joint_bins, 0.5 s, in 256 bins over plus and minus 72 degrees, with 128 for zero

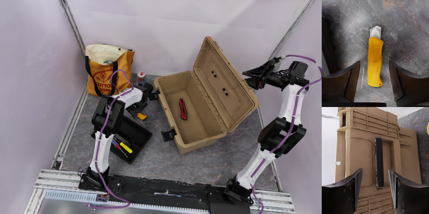R joints -25 122 125 -50 -72 29, 482 -337 330, 58 79 -20, 10 -31 -95, 54. L joints -20 126 92 -52 -27 -80, 414 201 22, 23 40 -89, 87 -49 0, 58. Camera -144 30 953, 55 3 -84, 9 -100 3

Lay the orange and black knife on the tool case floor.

128 128 128 128 128 128 170 128 128 128 128 128 128 181
